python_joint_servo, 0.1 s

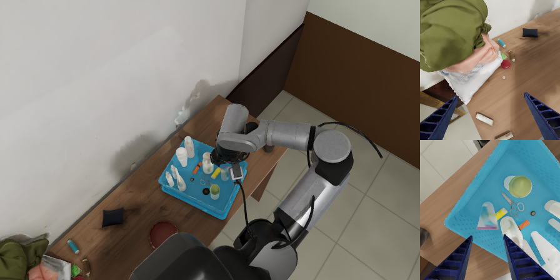R joints -126 -110 118 -118 77 -76 -30, 299 -391 141, 0 0 -100, 50 86 0, 51. L joints 65 51 68 -131 125 53 137, 245 402 204, 73 -35 -59, -43 -90 0, 103. Camera 25 -61 1063, 37 -34 -87, -70 -71 -2
right.servo_j([-2.191, -1.922, 2.054, -2.059, 1.342, -1.324, -0.529])
right.gripper.move(0.051)
left.servo_j([1.130, 0.894, 1.193, -2.280, 2.190, 0.920, 2.396])
left.gripper.move(0.103)

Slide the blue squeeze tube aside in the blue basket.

right.servo_j([-2.163, -1.908, 2.080, -2.068, 1.365, -1.273, -0.519])
right.gripper.move(0.052)
